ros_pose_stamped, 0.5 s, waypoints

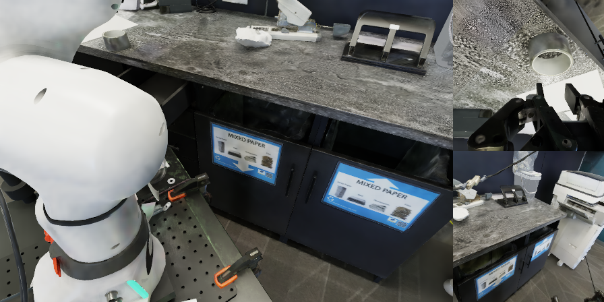R 195 766 153, 13 54 -83, -97 23 0, 32. Camera 55 -263 436, 35 62 -70, 87 -49 0
pose: {position: {x: 0.1954, y: 0.7661, z: 0.1531}, orientation: {x: -0.594, y: 0.751, z: 0.178, w: 0.226}}
gripper: {position: 0.0323}

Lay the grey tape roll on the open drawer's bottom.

pose: {position: {x: 0.1882, y: 0.7788, z: 0.1559}, orientation: {x: -0.592, y: 0.749, z: 0.185, w: 0.234}}
gripper: {position: 0.0320}
